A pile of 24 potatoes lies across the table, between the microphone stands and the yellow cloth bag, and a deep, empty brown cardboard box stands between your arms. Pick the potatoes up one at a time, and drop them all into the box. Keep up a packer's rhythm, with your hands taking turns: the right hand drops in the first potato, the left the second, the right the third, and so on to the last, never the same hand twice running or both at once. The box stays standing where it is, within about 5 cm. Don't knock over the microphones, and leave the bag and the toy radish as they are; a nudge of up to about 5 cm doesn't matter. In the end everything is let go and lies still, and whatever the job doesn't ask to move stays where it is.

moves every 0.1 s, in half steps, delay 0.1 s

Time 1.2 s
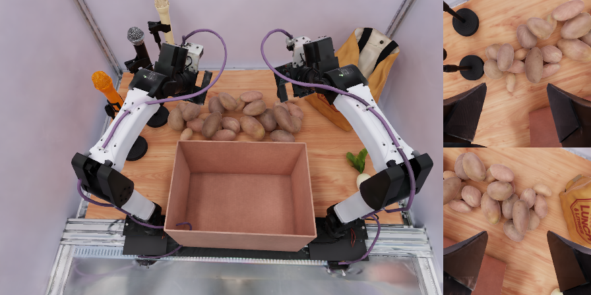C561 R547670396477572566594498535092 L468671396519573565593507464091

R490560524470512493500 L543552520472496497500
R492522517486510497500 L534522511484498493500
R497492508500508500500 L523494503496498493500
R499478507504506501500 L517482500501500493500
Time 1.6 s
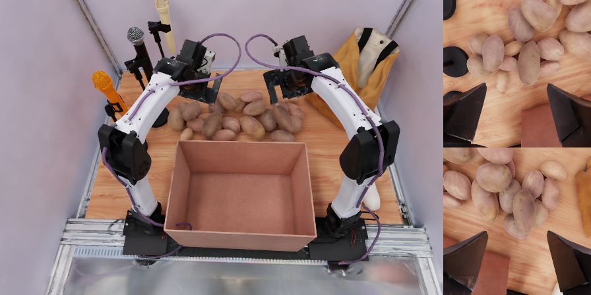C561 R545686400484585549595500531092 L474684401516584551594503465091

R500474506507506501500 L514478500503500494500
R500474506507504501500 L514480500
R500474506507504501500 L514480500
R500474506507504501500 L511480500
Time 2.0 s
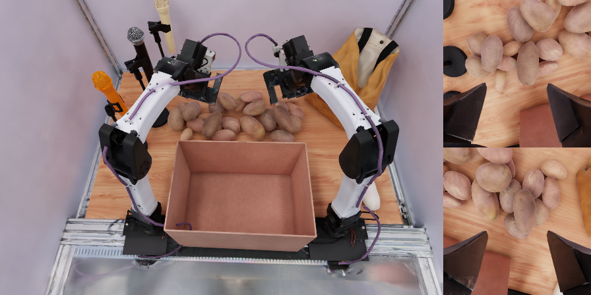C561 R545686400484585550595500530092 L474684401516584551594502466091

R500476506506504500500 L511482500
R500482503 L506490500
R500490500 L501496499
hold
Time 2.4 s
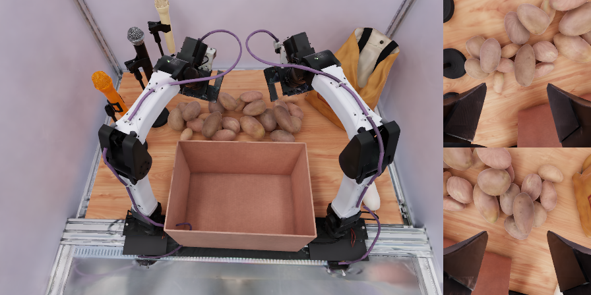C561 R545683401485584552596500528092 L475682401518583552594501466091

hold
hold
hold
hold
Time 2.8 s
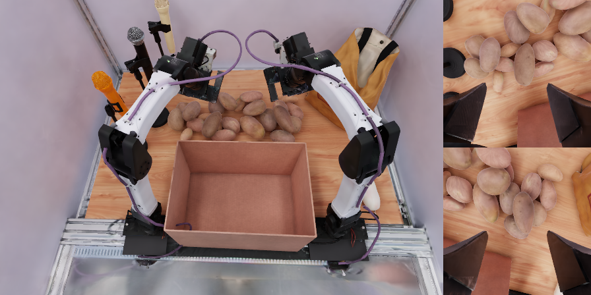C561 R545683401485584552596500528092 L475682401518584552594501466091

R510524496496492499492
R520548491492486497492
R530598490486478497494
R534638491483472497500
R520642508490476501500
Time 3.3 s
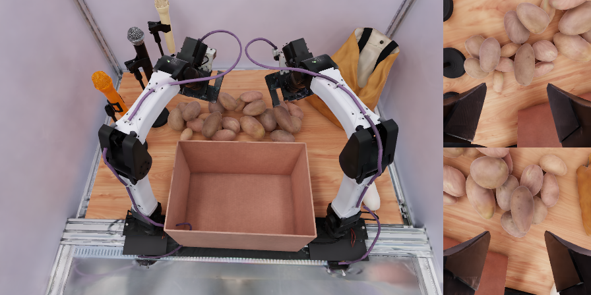C561 R547692398486588545595499532084 L475682401518584552594501466091

R500630525501480504500
R482604538507484507500
R480596540507488507500
R483574531507492507500
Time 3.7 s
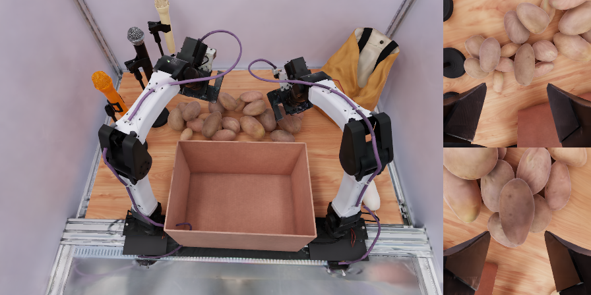C561 R550712399484590540593499538084 L475682401518584552594501466091

R486558523506494506500
R490542516506494506500
R492534511503494506500
R494530506500494503500
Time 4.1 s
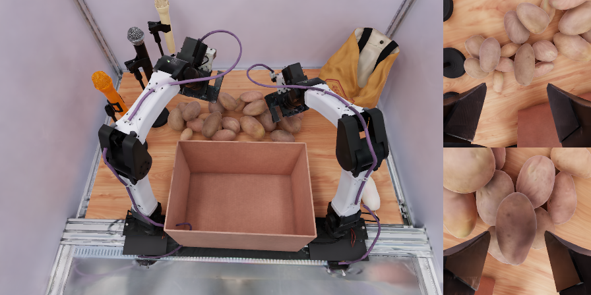C561 R549717403483588543592499538084 L475682401518584552594501466091

R494528500497494503500
R497528497497494503500
R497524497497494503500
R496524496497494503500
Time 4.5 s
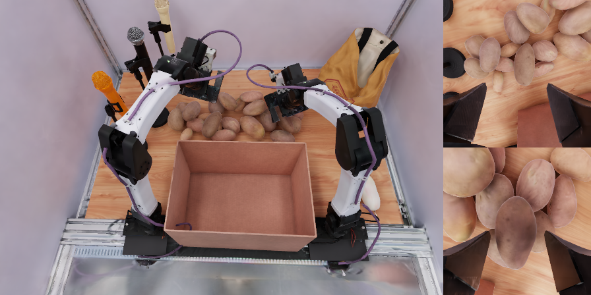C561 R549717403483588544592499538084 L475682401518584552594501466091

R497524494497494503500
R499522493496496501500
R499516496
R499506499
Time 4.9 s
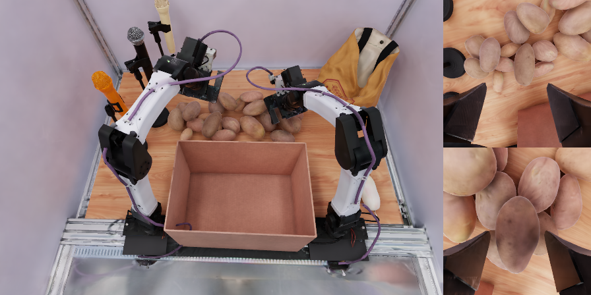C561 R548720402481589542592500540084 L475682401518584552594501466091

hold
hold
hold
hold
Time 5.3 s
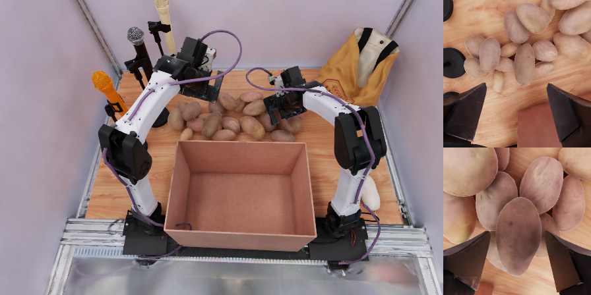C561 R548721402481589542591501541084 L475682401518584552594501466091

R501498499500500500460 L499500501500500500493
R501498499500500500460 L499502501500500500493
R500498500500500500460 L493504504497500500495
R497496500500500503460 L492504506
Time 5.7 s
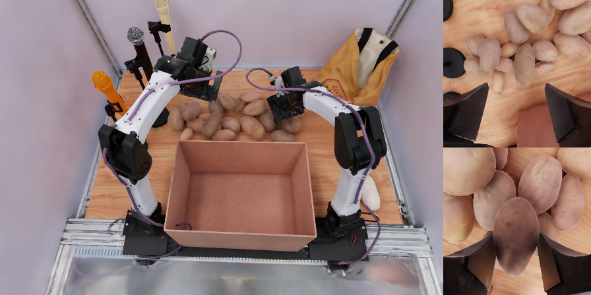C561 R548721402481589542591500541057 L475682401518583552594501466085

R499494501500500503460 L487506507
R497492500500500503460 L483510509496504501500
R496480499 L476512510494504503500
R496468499 L476512510494504503500
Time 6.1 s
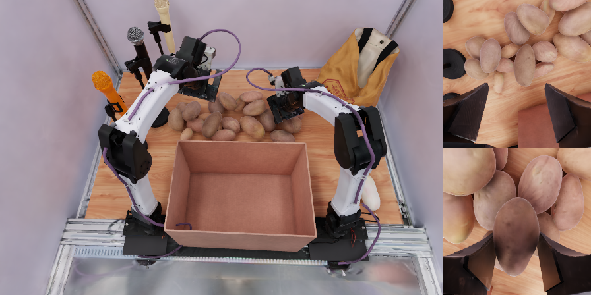C561 R548721402481589542591500541057 L474682402519583552594500465085

R494440494 L477510509494504503500
R493412490 L477510506492506503500
R486370489506498503490 L476508504492506503500
R482336487514498503490 L476510504492506503500
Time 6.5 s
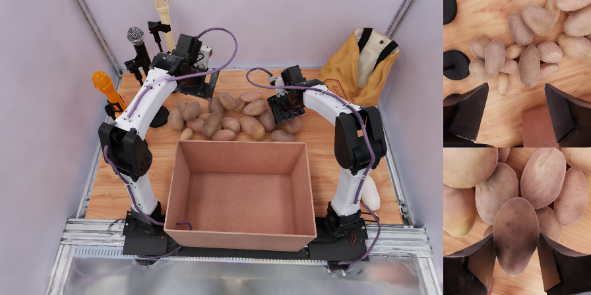C561 R548718400482591537591502541057 L472682404519584551593500464085

R470306470523494506490 L476510502490506504500
R462288451527490507490 L476510502490506504500
R459284434527488507490 L476510502490508504500
R460290424524486507490 L475512500490508504500
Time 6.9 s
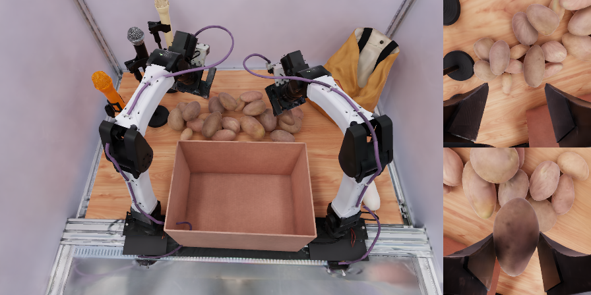C561 R543697397477588542589501546057 L469682406519585549593501463085

R463304413520486506490 L475512500489508503500
R466316401516484504490 L477510500489506503500
R467332383511484503490 L477512500489506503500
R468344367510482501490 L476514499489506503500
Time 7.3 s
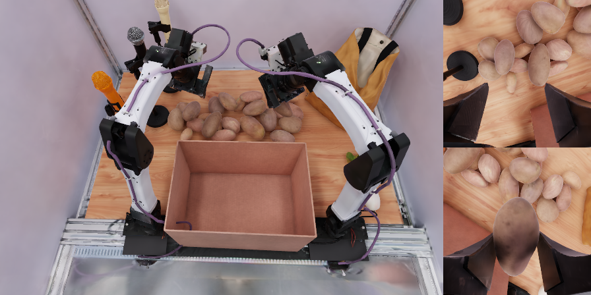C561 R534670386469583547583500556057 L466682407519586547592501461085

R470376346504482501490 L477516497489508503500
R469404329500482500490 L476516499489508503500
R472450321496484499490 L477516500489508503500
R471480322494486497490 L479516499490506501500
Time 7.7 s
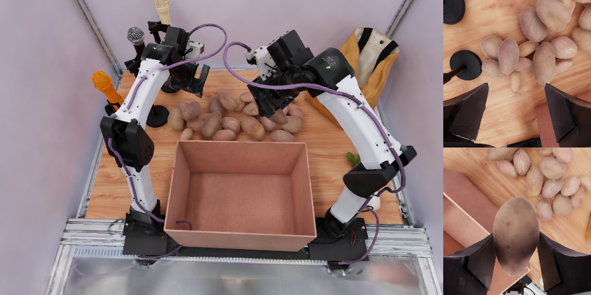C561 R522654361460583539571501570057 L463683409519588544591501459085

R471514333494490494490 L479518499490506501500
R472540346491492492490 L480520497490506501500
R477574370493496487490 L483522500490506501500
R480592390493498487490 L484522501490506501500
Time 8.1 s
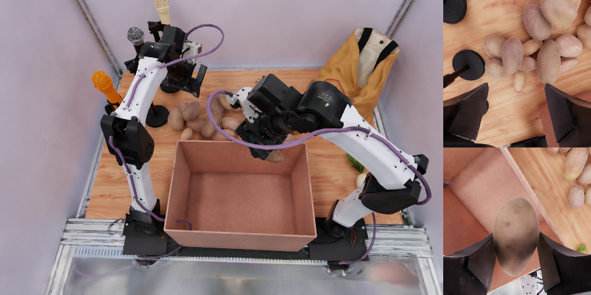C561 R516659334460588527560503580057 L461685410519589542591501458085

R504612442499500487490 L486524500490506501500
R521620484503500492490 L487524499490506501500
R527608524506502497490 L489522497490504501500
R523590539507500501490 L493522496492504500500
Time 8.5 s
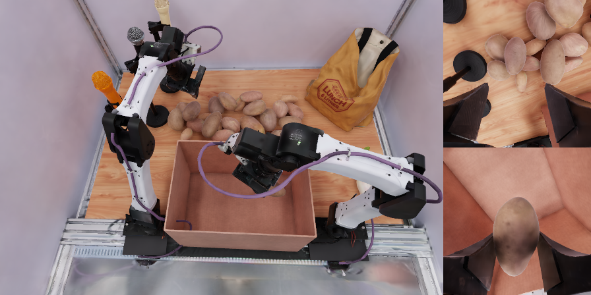C561 R520682320474595517555500583057 L459687411519590540590500457085

R500552540509498508490 L494518494494504500500
R487532530510494510490 L496516493494504500500
R483506520509494511490 L494514494494502500500
R486492514509496511490 L493514493494502500500
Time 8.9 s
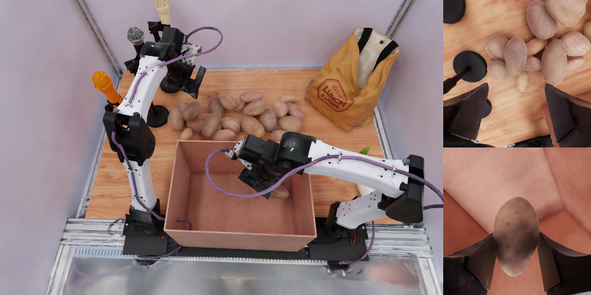C561 R523695323477596517555498583057 L459688411519590539590501456085

R490486513507498510490 L494514494494502500500
R494484511507500507490 L494514492494502500500
R499486510506500506490 L496514493494502500500
R500486508506500506490 L496514493494502500500
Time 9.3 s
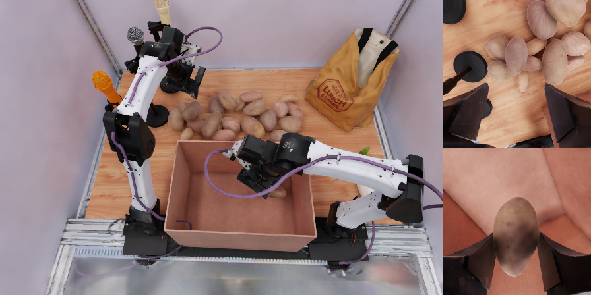C561 R522695324475595517554499584057 L459688411519590539590500456085

R500486508506500506490 L499512493
R500488508506502506490 L500510494
R500492506 L501506496
R500498506 L500504497
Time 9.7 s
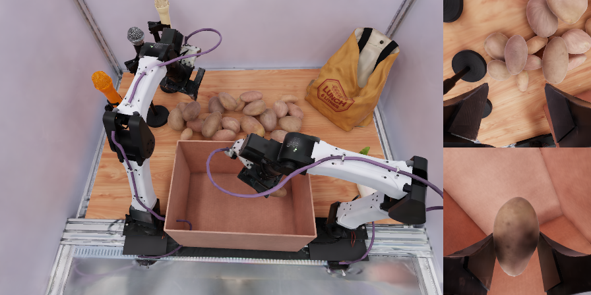C561 R522693324472594519554499584057 L458689411519591537589499455085

R499500504
R499500504
hold
hold
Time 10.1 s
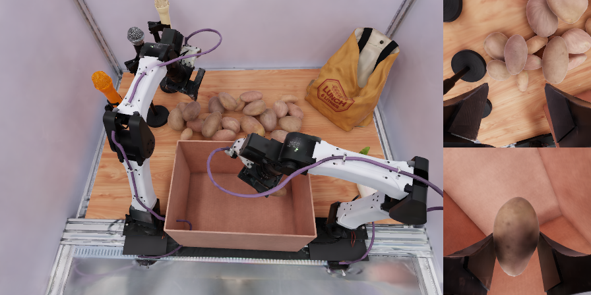C561 R522693325472594520554499584057 L458690411519591537589499455085

hold
hold
hold
R499502499499500499525 L499522501500502500500
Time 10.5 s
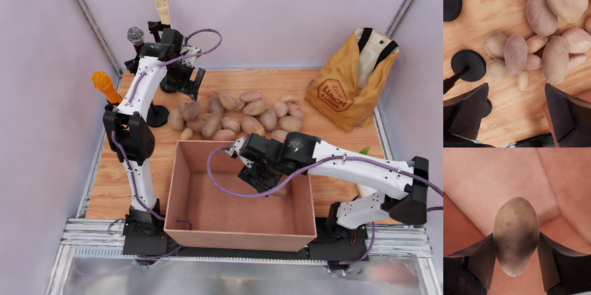C561 R522693325472594520555498584057 L458690410519591537589499455085

R499502499499500499525 L497542503501506501500
R499502499499500499524 L500580508503510503500
L502594524511512503500
L509590540518508498500
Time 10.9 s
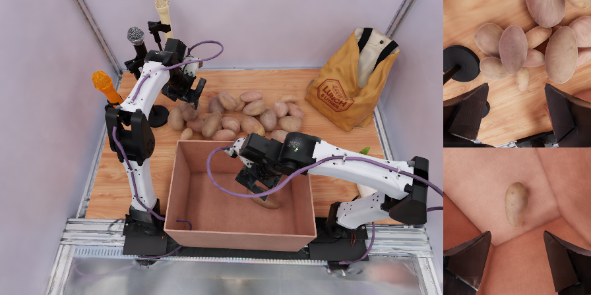C561 R522693325472594520555498584081 L457704407517595528588498452085

L513578552523506497500
L516558561525502494500
L517552559524502496500
L514542548518502496500
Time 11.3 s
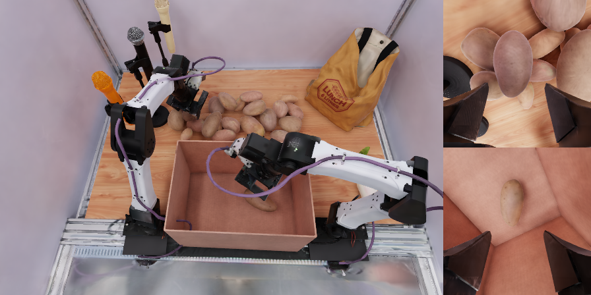C561 R521693325472594520555498584081 L458716409518593531587500450084

L511540534511500497500
L509526525510500499500
L507514521508500500500
L506504517507500499500
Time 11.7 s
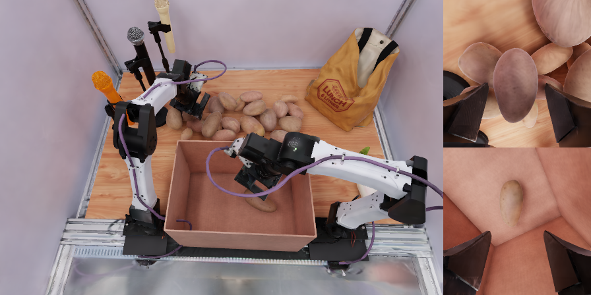C561 R521693325472594520555498584081 L459723413520592534586500450084

L506502514506500500500
L504502513
L504502513
L504502513
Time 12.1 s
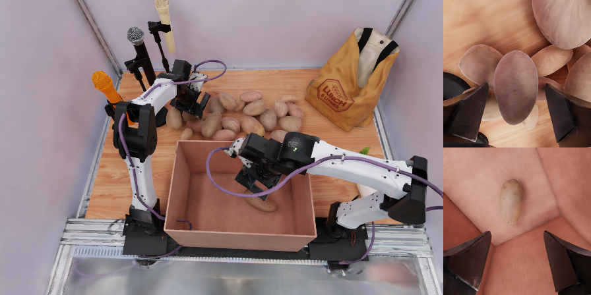C561 R522693325473594520555498584081 L459723413520592534586500450084

L504502513
L504502510
L503500508
L500500506
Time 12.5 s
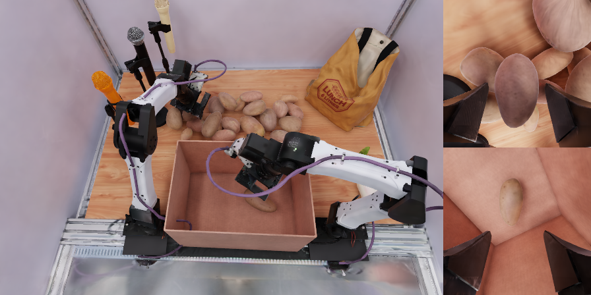C561 R522693325473594520555498584081 L459723414520591536586501450084

hold
L497496500
L497496500
L497496500
L497496500
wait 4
R500492500501500501506 L499496499500500500460
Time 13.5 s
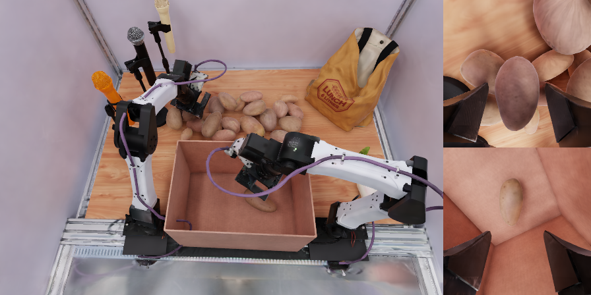C561 R522693325473594520555498584081 L460724415520591536586501450084

R500484500503498503506 L500496500500500500460
R494452492503500508505 L501496499500500500460
R493424484506500514500 L501496499501500499460
R490396473507500518500 L501490499501500499460
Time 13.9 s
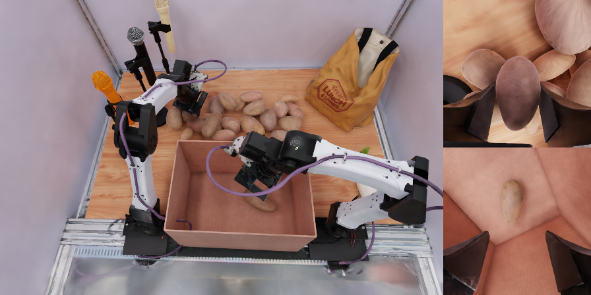C561 R521690325471593521555499583087 L459724415519591536587501450060

R490386462506500520500 L501482499501500499460
R510386490509502517500 L504446490
R527392524510504513500 L506408483
R547412566513506507500 L515356459506502497490
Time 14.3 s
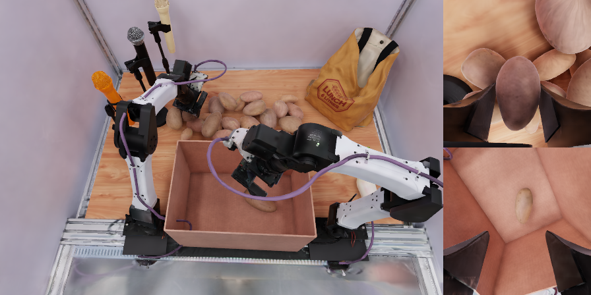C561 R517669321457587523553504584087 L459723413518592534587501450060

R556430592516504501500 L527308442517504494490
R557452602514498494500 L543274419530508490490
R553464600516492490500 L553262404535512487490
R551474604513488487500 L555276394534514486490
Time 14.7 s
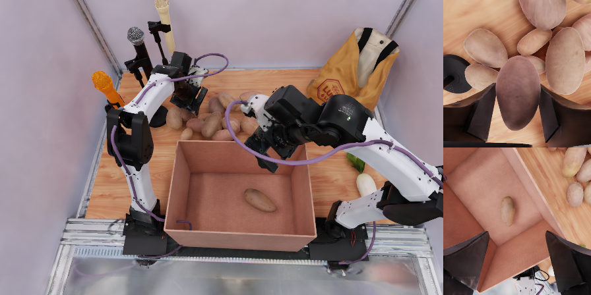C561 R524658336456584533561500580087 L462704405520591536585503447060

R551478604514486486500 L549300385527514487490
R551490607510486484500 L546320382518514487490
R549500607507486482500 L543326380514516489490
R546520604503486480500 L546334365510516490490
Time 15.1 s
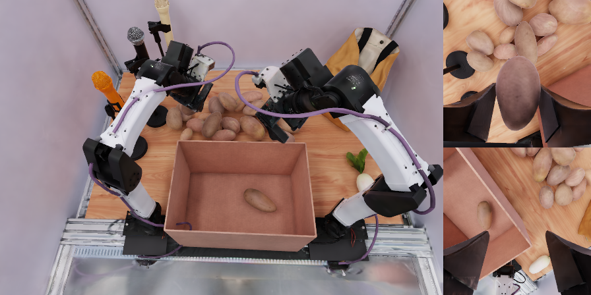C561 R533654354462584538562493578087 L470675388528585545579506439060

R544536603500486480500 L545346350506518489490
R543558593496486479500 L550392324499518490490
R540566590494488480500 L550434307491516492490
R534580582491488483500 L550488302484514496490
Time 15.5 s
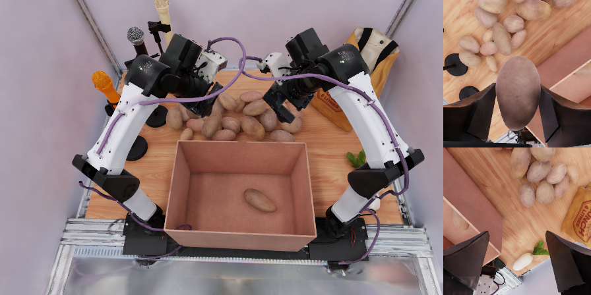C561 R541660371471589536561488579087 L480655367538582543570505429060

R527594578489490486500 L550520310482512499490
R522614564484490487500 L542564330480506506490
R516626552482492487500 L537592348480504509490
R511632537480492489500 L512626402486500511490
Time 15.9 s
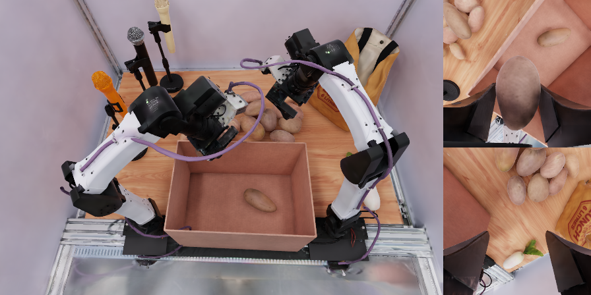C561 R547674380479594527559490580087 L488660335539588527558500419060

R509630528482492490500 L494642452492496509490
R504616518483494492500 L484630501497494503490
R501602513486494494500 L490610527501498499490
R500576511490496496500 L510570532503500492490
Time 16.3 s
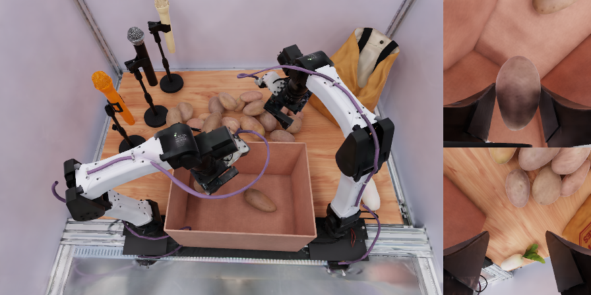C561 R548693383484598515557496582087 L483685323523596518556502417060

R500558508494496497500 L521546527503502489490
R500536506 L527516515504504484490
R503526503 L524502510503504486490
R503518500 L518496507503502489490
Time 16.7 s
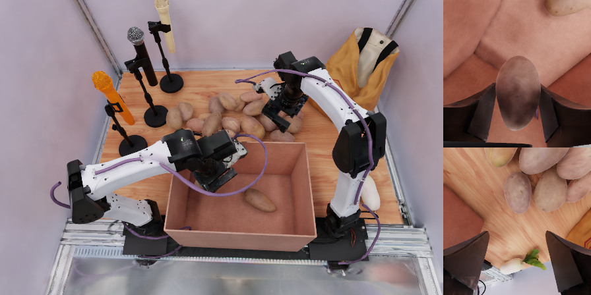C561 R548699384486598513557498582087 L483694327523596518556503417060

R504518499 L514494506501502490490
R504518496 L513494504501502490490
R504518496 L511494503501502490490
R504516496 L508494503501500493490
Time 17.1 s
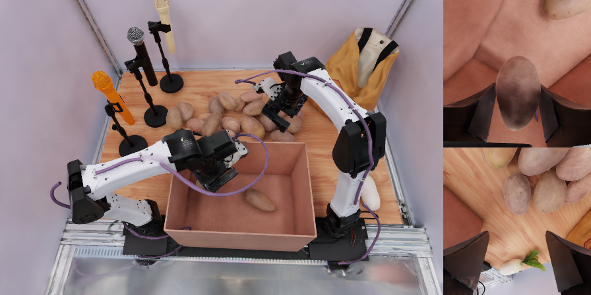C561 R548700384486598513557498582087 L483694327524595519556502417060

R503510497 L506496500
R503504500
R501502501
hold
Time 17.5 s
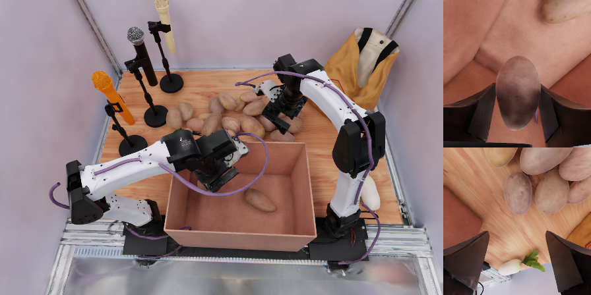C561 R548701384486598512555498583087 L484693327527594519556501417060

hold
hold
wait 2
R500518500503502508486 L500500500500500500525
R499538501507504513486 L499500499500500500525
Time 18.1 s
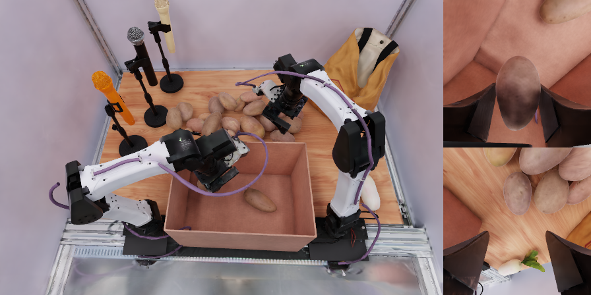C561 R548702384486598511556498583084 L485693327527594519556501417060

R497572503510504518489 L500500500500500500524
R490578513519504524500
R479568527524502524500 L499504499
R470560538526502520500 L499504499
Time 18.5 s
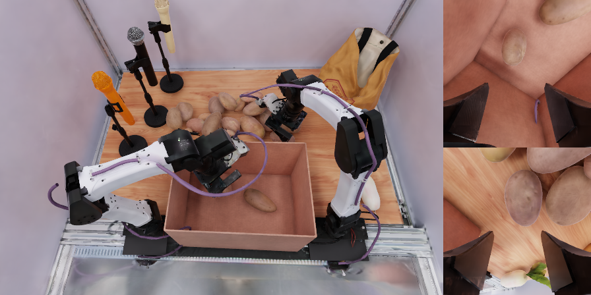C561 R551720380482598507558505582073 L485693327528594520556501417084

R466548545524500515500 L499504499
R469548540520500511500 L499504499
R473542530514500508500 L499504499
R479540518509502506500 L499504499
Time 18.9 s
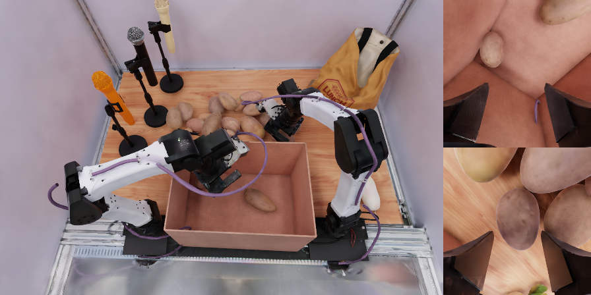C561 R549727384478596515557501582073 L485693327528594520556501417084

R480526514506502506500 L497504500
R483514514507502504500 L497504500
R485506516507502504500 L499504499
R487502513506502503500 L499504499
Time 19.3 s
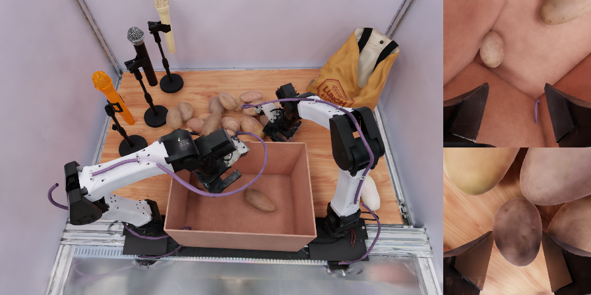C561 R548732384476596515558501582073 L485693327528594520556501417084

R489500511506502503500 L497504500
R490500513507500501500
R492500511507500501500
R492498511
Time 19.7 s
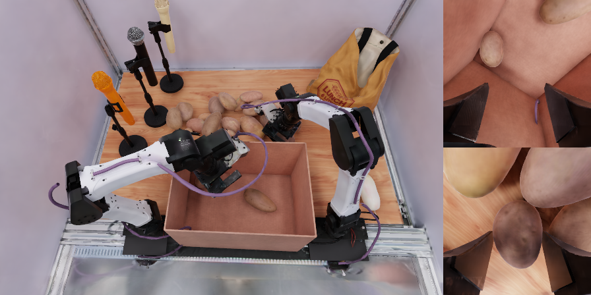C561 R547732385476596516558501582073 L485693327527594519556501417084

R494498509
R497498506
R500498506
hold
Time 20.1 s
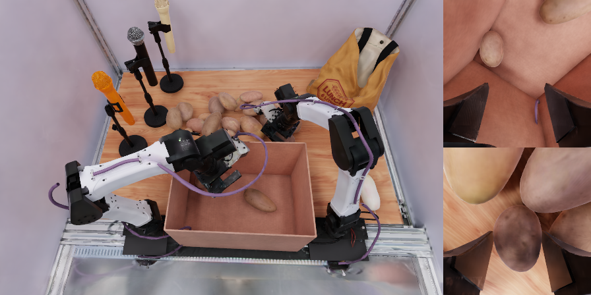C561 R546733385475595518558500582073 L485693327527594519556501417084

hold
hold
R501498501500500500460 L500494500500500500480
R501498501500500500460 L500486500501500499480
R501498499499500499460 L503460497501496496484
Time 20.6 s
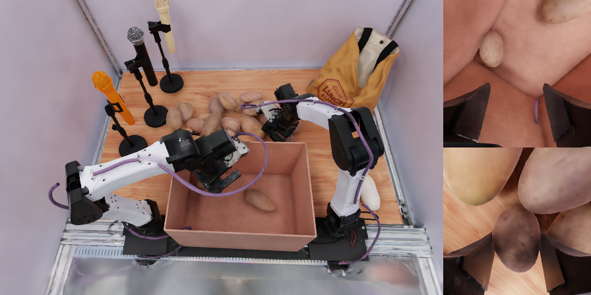C561 R546732386475595518558500581063 L484693327527594519556501417072

R501498496499500499460 L507432496503494492500
R501496499499500499460 L516400493506492486500
R500494497 L521382490507488484500
R500482497 L510386504507486487500
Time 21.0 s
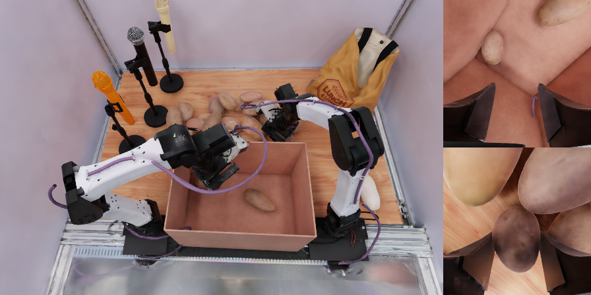C561 R546732386475595518558500581063 L486682327532592521558498419064

R500470497 L497394520507484490500
R499442496 L479408547508482494500
R496414496 L468416567510480496500
R486374497504500504490 L461428582511480497500
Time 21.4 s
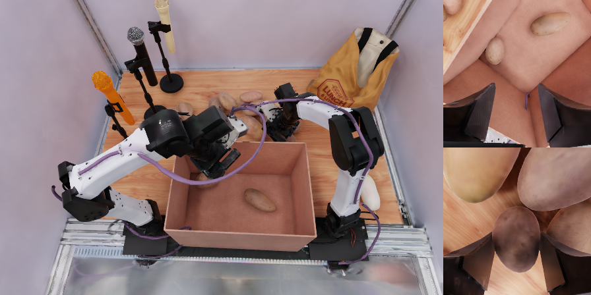C561 R547731386476596517558500581063 L487669330536590525563497423064

R480344494509498506490 L459438586511484497500
R473310485518496510490 L459448586511488497500
R469290478524496513490 L461454588513490496500
R464284468524496515490 L464466591513492496500
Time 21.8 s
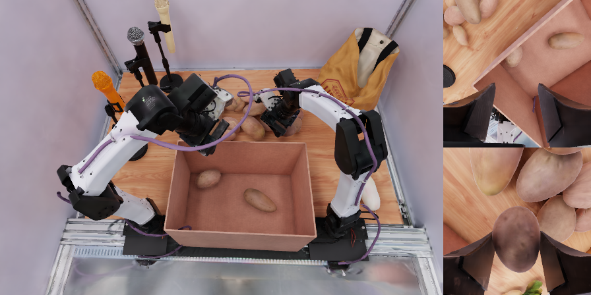C561 R544713388474594522557497582063 L480661345532588534574499433064

R463286461523496517490 L467474594513492496500
R462294451518496515490 L468486595511492497500
R460304438516496515490 L474494598513492496500
R459314411510496516490 L478504602514492494500
